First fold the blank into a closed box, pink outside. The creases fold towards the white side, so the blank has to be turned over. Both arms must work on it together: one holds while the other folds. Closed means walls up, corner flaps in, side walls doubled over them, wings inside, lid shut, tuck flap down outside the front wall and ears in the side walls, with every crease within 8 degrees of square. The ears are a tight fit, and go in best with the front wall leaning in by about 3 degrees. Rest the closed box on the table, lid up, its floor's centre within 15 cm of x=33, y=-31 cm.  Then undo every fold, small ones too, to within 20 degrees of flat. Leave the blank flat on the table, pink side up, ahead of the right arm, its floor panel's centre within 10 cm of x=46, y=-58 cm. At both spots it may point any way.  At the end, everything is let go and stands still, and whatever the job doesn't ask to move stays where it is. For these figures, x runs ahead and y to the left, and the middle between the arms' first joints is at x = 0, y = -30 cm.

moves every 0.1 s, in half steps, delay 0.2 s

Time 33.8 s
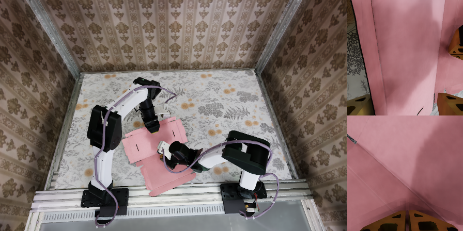C560 R487736327432567530541500591000 L475713354513594470535467412048

R514528478492496487500 L498480476493500502500
R514528478492496487500 L498482479493500502500
R514528478492496487500 L498484479493502502500
R514528478492496487500 L498484479493502502500
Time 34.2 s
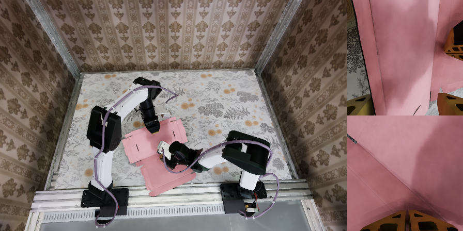C560 R487736327432567530540500591000 L476712353513594469535467413048

R514528478492496487500 L497486480494502501500
R514528478492496487500 L498490483
R514528478492496487500 L496492485
R514530478492496487500 L498498489
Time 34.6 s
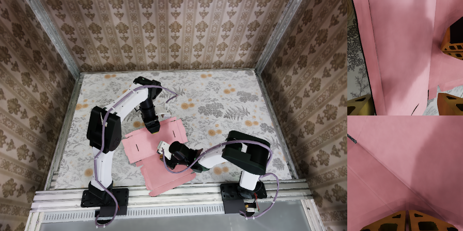C560 R487736327432567530540500591000 L476710351512594469535467412048

R514530478492496487500 L499502492
R514530478492496487500 L500504493
R514530478492496487500 L499502494
R514530478492496487500 L501504496
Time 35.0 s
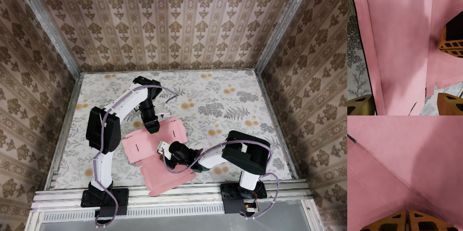C560 R487736327432566530540500591000 L476710350512594468535466413048

R514530478492496487500 L501504496
R514530478492496487500 L501502496
R514530478492496487500 L501504496
R514530478492496487500 L501504496
R514530478492496487500 L501504496
R514530478492496487500 L501504496
R514530478492496487500 L500504497
R514530478492496487500 L500502497
R514530478492496487500
R514530478492496487500
R514530478492496487500 L499504502
R514530478492496487500 L497504508
R514530478492496487500 L494506511502500501500
R514530478492496487500 L495508514
R514530478492496487500 L493508520503500502487
R514530478492496487500 L490510523503500502487
R516530479492496487500 L491512526503500502484
R516530479492496487500 L490512530505500504491
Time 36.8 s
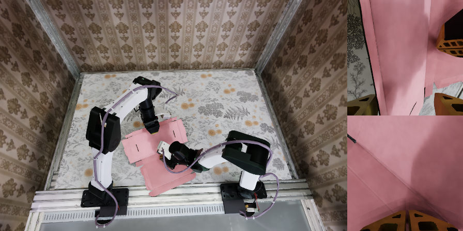C560 R487735327432566530540500591000 L475710350512594467535465413036

R517530478492496487500 L489514532505500504486
R517530478492496487500 L489516534508502503490
R517530478492496487500 L490516533505502504486
R517530478492496487500 L491518531505502504491
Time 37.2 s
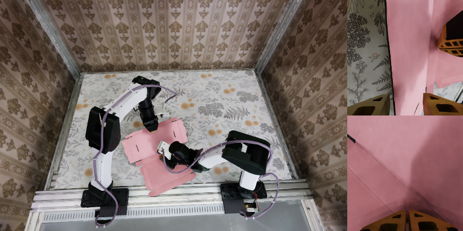C560 R486735327431566530540500591000 L475709351512594468536466413019

R517532478492496487500 L493518530505502504500
R517532478492496487500 L492518527505502504500
R517532478491496486500 L492520527505502504500
R517532478491496486500 L492518527505502504500
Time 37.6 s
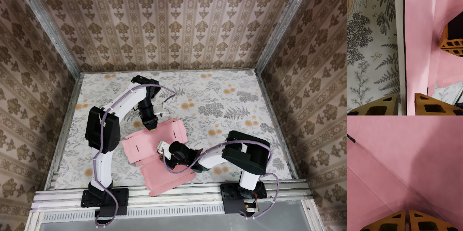C560 R486735327431566530540500591000 L475709352513594468536466413009

R517532478492496487500 L495518524505502504491
R517532478492496487500 L497512520505502504491
R517530478492496487500 L499506514
R517532478491496486500 L499502512
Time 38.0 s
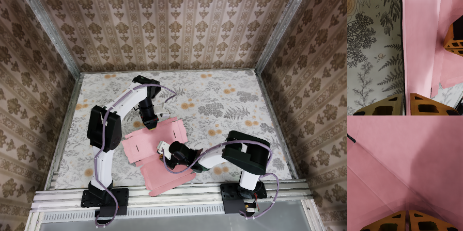C560 R486735327431566530540500592000 L474711353511594468535466413002

R517532478491496486500 L500500510
R517530478491496486500 L498500509
R517530478491496486500 L498500509
R517530478491496486500 L498498509
R517530478491496486500 L501498508
R517530478491496486500 L501498508
R517530478491496486500 L500498507
R517530478491496486500 L501498506
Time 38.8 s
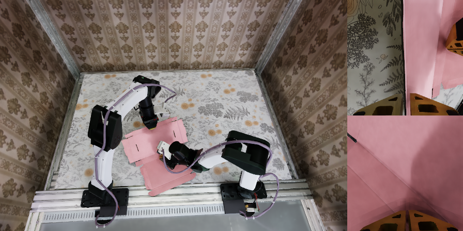C560 R486735327431566530540500591000 L474712354511594468535466413002

R517530478491496486500 L501498506
R517530478491496486500 L502498504
R517530478491496486500 L501498506
R517530478491496486500 L501498506
R517530478491496486500 L501498506
R517530478491496486500 L501498506
R517530478491496486500 L502498504
R517530478491496486500 L502498504
R517530478491496486500 L502498504
R517530478491496486500
R517530478491496486500
R517530478491496486500
R517530478491496486500
R508506489491496486500
R501482498491496486500
R529470492492496487500
R557458481493494490500
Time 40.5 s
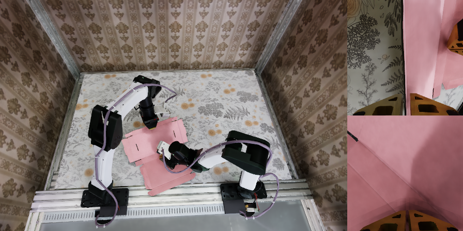C560 R486735327433568530540500592000 L474712354509595469534468412002

R568452479495496496500 L502500494
R564438481 L500500490
R554426485503496510500 L500500487494498498500
R543418490506496515500 L500500487494498498500
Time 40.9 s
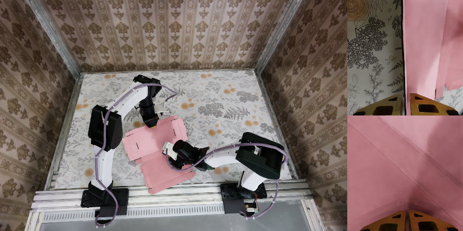C560 R499735323441577525540501592000 L474712356510595472534470411002

R543420503507496518500 L500500487494498498500
R550428510508496516500 L500500487494498498500
R561434516506494515500 L500500487
R537442511506492515500 L500500487
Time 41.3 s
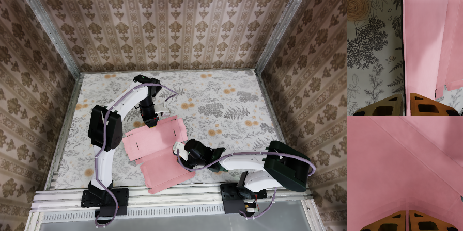C560 R511729322441577526541501591000 L474712356510595472534470411002

R537442508506490515500 L498500489
R541442506508488513500 L498498493
R557438511508492513500 L496496495
R535442507509490514500 L498496496
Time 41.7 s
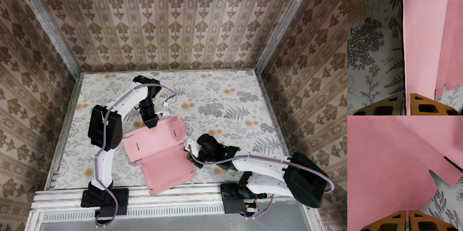C560 R522726324441577525542503590000 L475712355511595470535468412002

R539446502509486512500 L498496496
R547450501507486510500 L498496496
R561442509510488513500 L498496496
R536440505512486514500 L498496496
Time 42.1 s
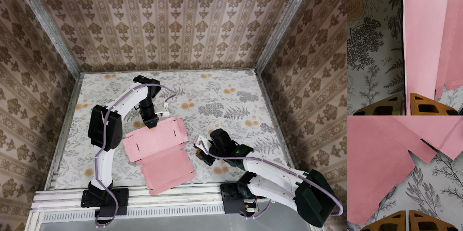C560 R533723326442577525544504590000 L474712355511595470535468412002

R516442509505494516500 L498476499509504504500
R503440522500506520500 L499454502518506509500
R506434542496520522500 L499436502526508512500
R511434551493528522500 L498426506534510515500
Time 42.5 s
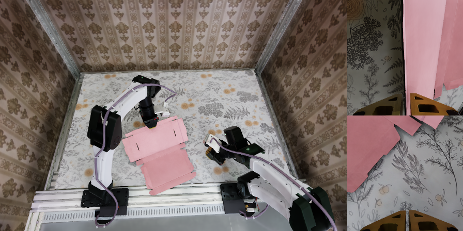C560 R542722326442578523547510588000 L474710355511595472535470411002

R510434553492532524514 L503420512540512517500
R513436552490536523507 L501416518544510521499
R513436552490538523507 L500416523549508522500
R516436555489538522500 L499414524550506523499
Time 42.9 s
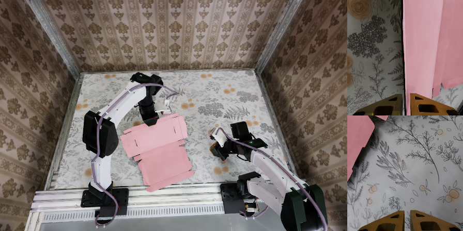C560 R547720330443579524562521576009 L475698354505599486532485406002

R518438556489540522508 L499420524547506521499
R518440556487540520505 L501426528546504519499
R519440554487540520508 L500430530544504518500
R521440556487540520505 L501432531544504515499
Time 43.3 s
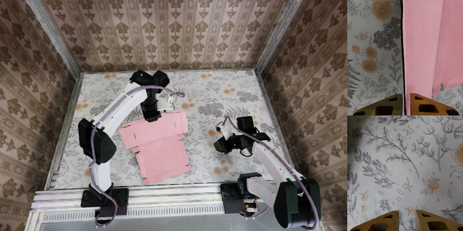C560 R552718335445580526575533557014 L476687355498600506528506404002

R521442556488542519508 L505430534545504514499
R521442556488542519505 L506426535546504512499
R523444555488542519508 L508424539546504512500
R525444557487542518505 L508424539546504512499
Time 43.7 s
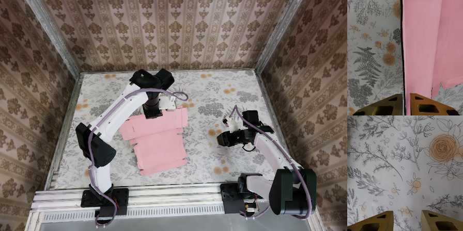C560 R557716340447581526583543534023 L477679356493598521523522405002

R527444558488542516508 L512424547549504512500
R525444557488542516505 L517426550552506511499
R522448574488528509508 L519430554552506511500
R520454590489512502506 L522432554552506511499
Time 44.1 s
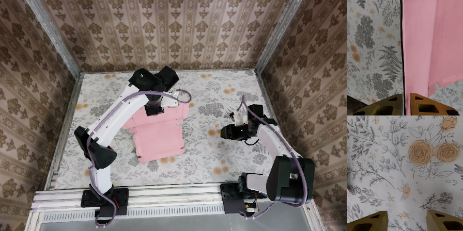C560 R561714346449582526586550513032 L479670358490593535519536409002

R514458591495502496500 L522436554548506509500
R517462590496496492505 L530438563549508505500
R519462587494494488505 L535442569550508503499
R517464583497492488500 L537444568550508500500
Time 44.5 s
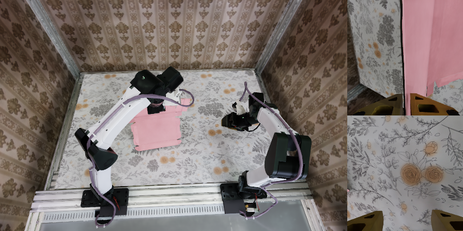C560 R564712358450584519586551500041 L480665361486586549513550415002

R517466583495488486500 L541446569552508501500
R518468576492486487500 L542446567552508501500
R517468573492486487500 L539448565549506502500
R507470543497488490500 L546452572556506499500
